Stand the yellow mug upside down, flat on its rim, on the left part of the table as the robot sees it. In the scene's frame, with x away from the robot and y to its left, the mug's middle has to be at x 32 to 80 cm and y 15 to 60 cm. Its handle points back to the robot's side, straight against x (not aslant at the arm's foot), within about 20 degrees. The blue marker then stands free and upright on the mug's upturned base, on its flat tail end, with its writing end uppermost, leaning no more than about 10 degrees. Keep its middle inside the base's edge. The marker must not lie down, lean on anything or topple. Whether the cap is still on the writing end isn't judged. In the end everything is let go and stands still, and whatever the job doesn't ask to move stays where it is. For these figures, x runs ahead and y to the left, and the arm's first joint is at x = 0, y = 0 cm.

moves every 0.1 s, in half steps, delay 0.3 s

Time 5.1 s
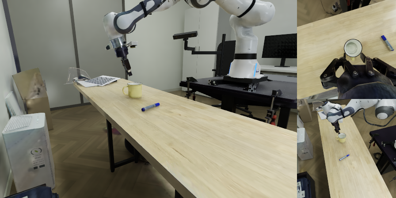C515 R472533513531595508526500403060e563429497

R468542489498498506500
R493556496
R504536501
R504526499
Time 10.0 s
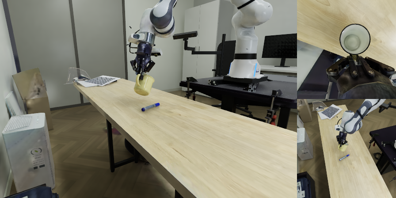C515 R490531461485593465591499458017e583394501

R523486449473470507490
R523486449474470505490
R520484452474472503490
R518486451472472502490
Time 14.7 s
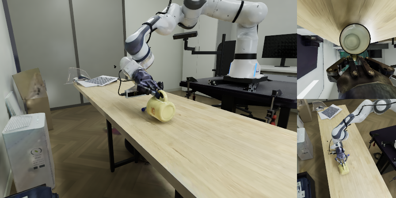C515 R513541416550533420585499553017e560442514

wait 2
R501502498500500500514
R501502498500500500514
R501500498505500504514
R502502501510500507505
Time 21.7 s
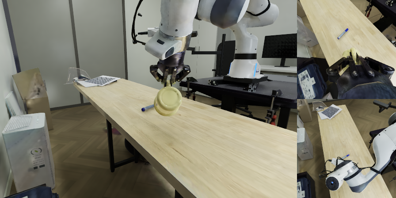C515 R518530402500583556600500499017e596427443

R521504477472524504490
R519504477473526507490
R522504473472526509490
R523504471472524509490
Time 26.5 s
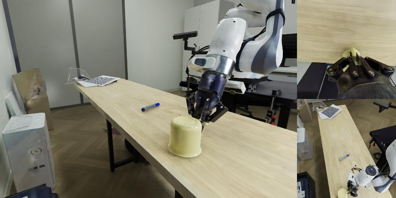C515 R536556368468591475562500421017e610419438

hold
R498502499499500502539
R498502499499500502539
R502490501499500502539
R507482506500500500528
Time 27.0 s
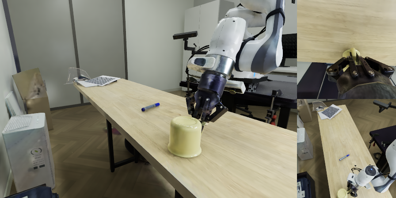C515 R536556368468592475562500421017e610419438

R509462513501500498519
R511452520501500498509
R509446528
R507446531
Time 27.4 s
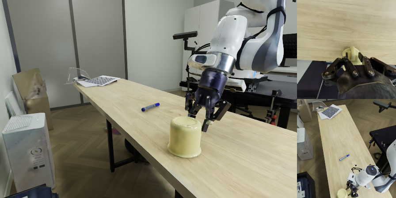C515 R536553368467591474562500422051e611417439

R503450538
R500452544
R498458549
R496460551502498499500
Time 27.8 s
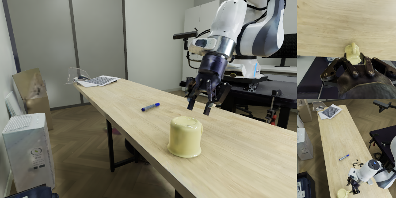C515 R537542372468591474562500422056e613407444

R492464554503496497500
R490468555503496497500
R488474557501496496500
R488480555501496496500
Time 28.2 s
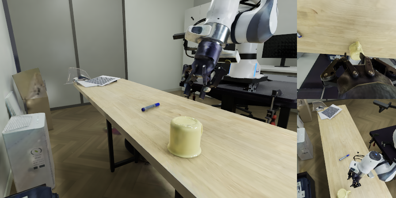C515 R535532382468591475563500422056e613397452

R488482557501494496500
R485484558503494497500
R485488558
R485490558501496498500
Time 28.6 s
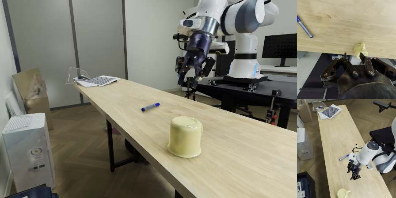C515 R531527393471592475565500424056e611390461

R485494558501496498500
R480494561503496497500
R482498555503494497500
R482500555501494496500
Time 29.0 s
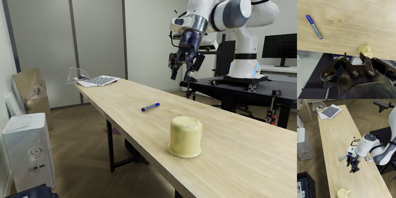C515 R527524406473593476567500425056e607387469

R481504559
R481506559501496498500
R482508553502496499500
R480510555503496497500
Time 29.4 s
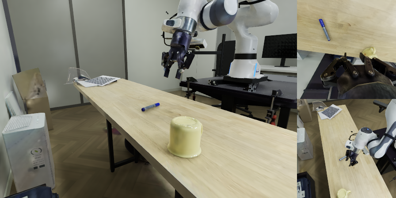C515 R522524418475594477569500427056e603385477

R480512555501496496500
R479514552501496496500
R477520551501494498500
R476524547502494499500
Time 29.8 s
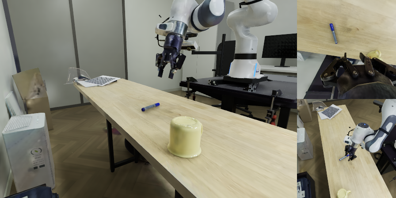C515 R517525431477595478571500429056e600385482

R476528547501496496500
R476530547503496497500
R477534543503494497500
R480536540502494499500
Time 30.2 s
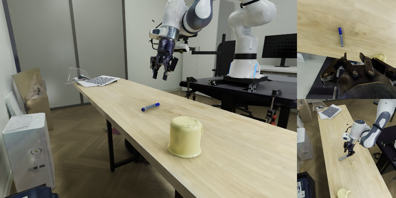C515 R511529442480596479573500431056e594386488

R487524521
R490522512
R493526508501498498500
R489534516
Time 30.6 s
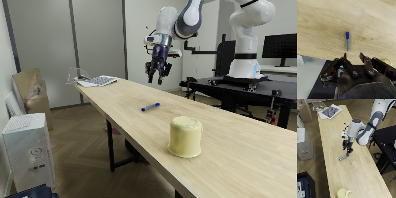C515 R507536452482596480575500434056e588390491

R490524514
R495516503
R501516498
R498518499500498500500
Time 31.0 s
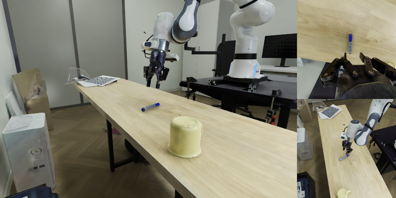C515 R505541454483597480575500434056e584394492

R497516503
R498514501
R500516500
R498514499
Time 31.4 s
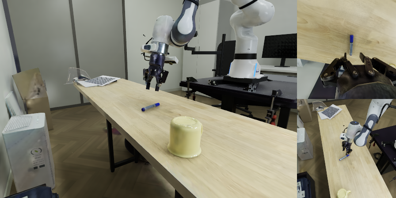C515 R504544455483597481576500435056e582396492

R499506498
hold
hold
hold
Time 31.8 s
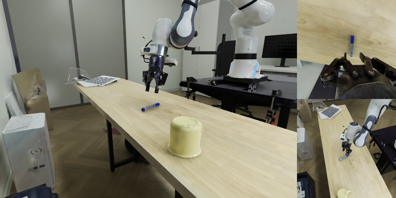C515 R504547455483597481576500435056e581398492

hold
R501514498500498500490
R497526495500496500490
R492542491500496500493
R490548491
R493532494
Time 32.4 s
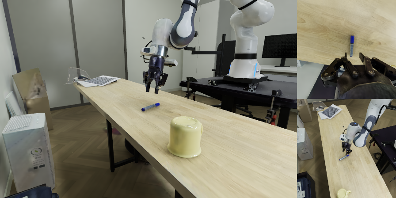C515 R504548455484597480577500436049e580399492

R493526494
R493522494
R493530494
R495526496
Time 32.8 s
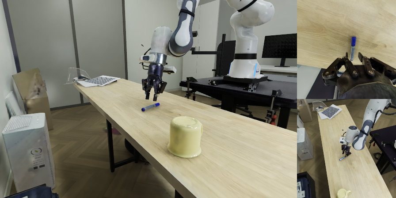C515 R503556454484597480577500437046e575406491

R497516497
R497512495
R497514495
R497516497
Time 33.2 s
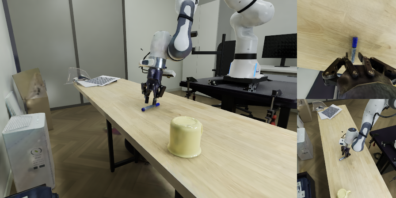C515 R502561453484597480577499437046e572410491

R497516497
R497510497
R496506499500498500460
R498502499500498500460
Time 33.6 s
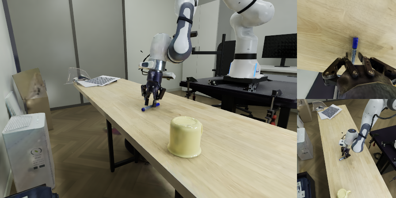C515 R502564452484597480577499437046e571412490

R500502500500500500460
R501502498500500500469
R501500498500500500479
R500500500500500500483
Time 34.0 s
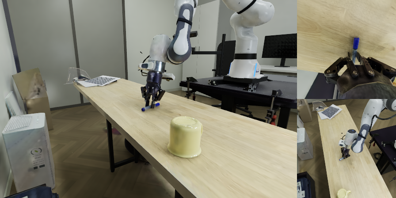C515 R502565452484597480578500437027e571413490

R500500500500500500483
R500500500500500500483
R500484500
R501466498
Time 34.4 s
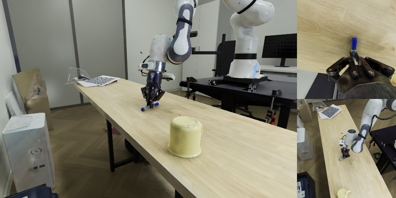C515 R502565452484597480578500437018e571412490

R507450483506508495490
R513446468511518491490
R517454451516524488490
R517462449517528484490
R511470462516530482490
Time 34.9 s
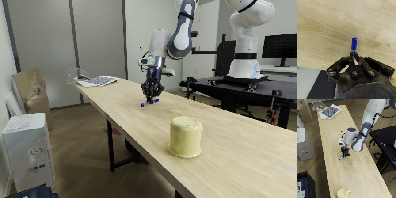C515 R502558450485597482575499434018e575408487

R506470464516530482490
R511472464514530481490
R512476460514528481490
R510478459513528479490
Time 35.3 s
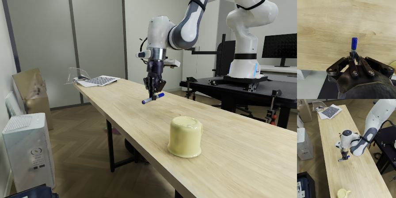C515 R505550439495600495560499420018e585404470

R507476460513530479490
R508476459511530478490
R510478457509528478490
R511480455505528476490
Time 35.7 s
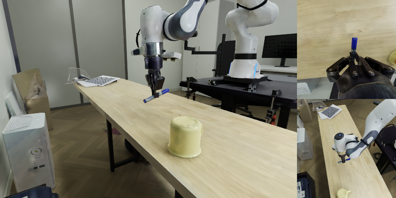C515 R508545430509600503540500408018e588406463

R509478455505530476490
R511478455503530476490
R512478453502530478490
R511480455500530477490
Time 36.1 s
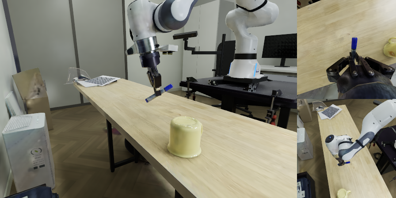C515 R511541421526596505519500402018e586413460

R511480455499528477490
R510480453497528476490
R510480453497530476490
R512478451497530476490
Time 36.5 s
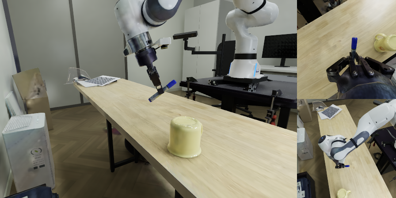C515 R514536412542591499496500400018e581421461

R512478453494528477490
R512478453492528479490
R512480453492530479490
R512480453490530478490
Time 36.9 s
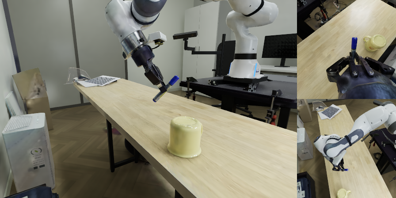C515 R516532402555582485474500403018e576429463

R513480454490530478490
R513480454487530480490
R513480454487530482490
R513482454487530482490
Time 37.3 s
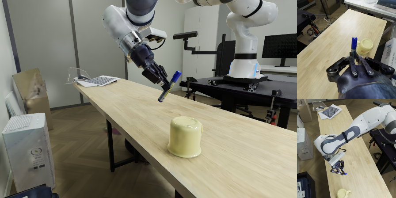C515 R518529392562571467453500412018e573432465

R513482454484530483490
R513482454484530485490
R515482456484530485490
R514482452482530484490
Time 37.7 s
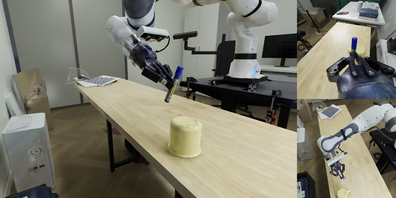C515 R521525382562558447435500424018e573430467

R513486454481530486490
R514488452481530488490
R515484448480530490490
R509488469487518494490
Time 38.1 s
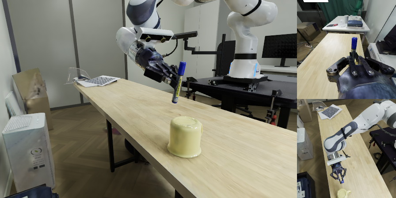C515 R523522372554543428420501441018e573425469

R509500478490512497490
R503500474490514497490
R510506465490514497490
R509506476492510498490
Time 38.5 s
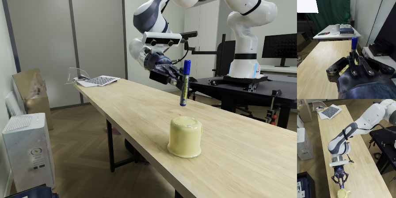C515 R525520364543531415411500455018e574423470

R501506490
R498512501
R500514500
R501512496
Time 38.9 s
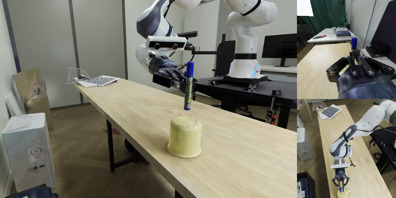C515 R527522358536526411407500462018e574424469

R499510496
R501512498
R499510498
R501504498
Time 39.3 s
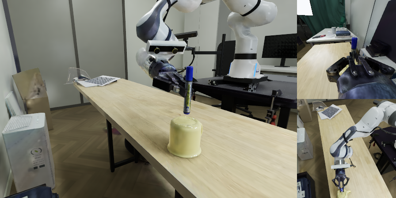C515 R527525359536525410407500463018e573426469

hold
hold
hold
hold
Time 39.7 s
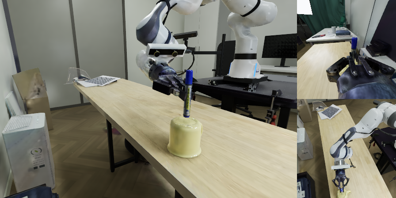C515 R527527358536525410407500463018e573427469

R501502498
R500506500
R500510500
R498512499
R498510499
R498510499
R500510500
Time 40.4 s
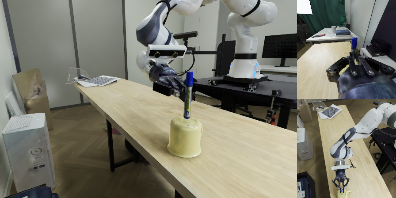C515 R527528358536525410407500463018e573428469

R498510499
R498510499
R500500500
hold
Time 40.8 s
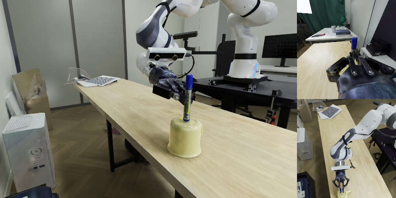C515 R527530358536525410407500463018e572430468

hold
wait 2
R500502500500500500540
R500502500500500500540
R500500500500500500540
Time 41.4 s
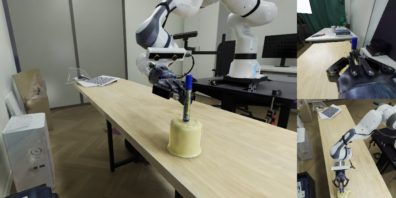C515 R527530358536525410407500463018e572430468

R500500500500500500533
R494496513500500500540
R488490528500500500540
R482480547498500499532
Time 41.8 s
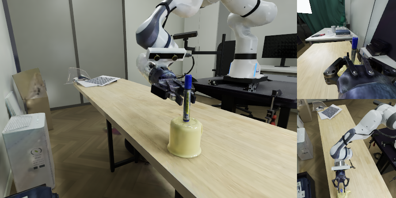C515 R527530358536525410407500463043e572430469

R482474553498500499522
R490484533500498500512
R492480529
R487476536
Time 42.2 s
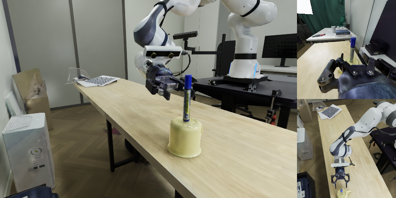C515 R524527365535525410407500463082e572427471

R482466547
R485466544
R497486518
R503498503
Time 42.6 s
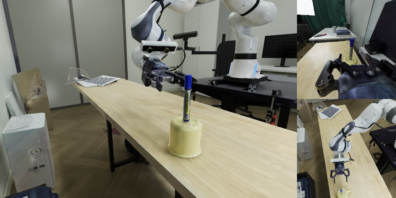C515 R520523372536526410407499463089e571423474

R504502499
hold
hold
hold
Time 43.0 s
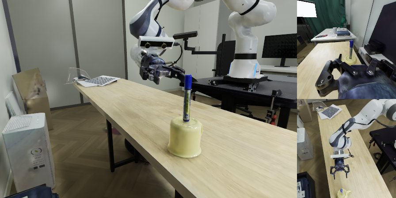C515 R519520376536525410407500462089e571420477

hold
hold
hold
hold
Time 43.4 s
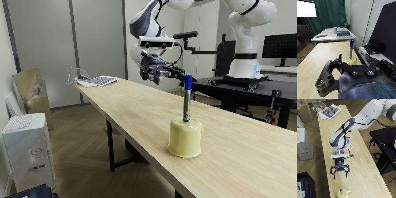C515 R519520376536525410407500462089e571420477

hold
hold
hold
hold
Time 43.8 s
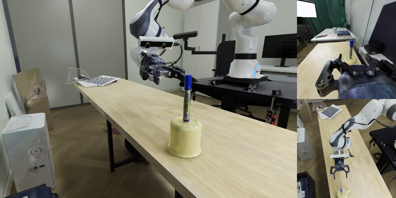C515 R519520376536525410407500462089e571420477

hold
hold
hold
hold
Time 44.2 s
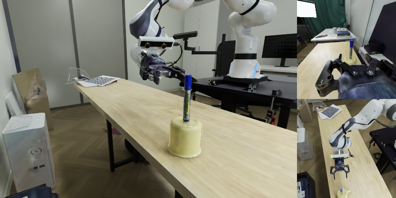C515 R519520376536525410407500462089e571420477

done
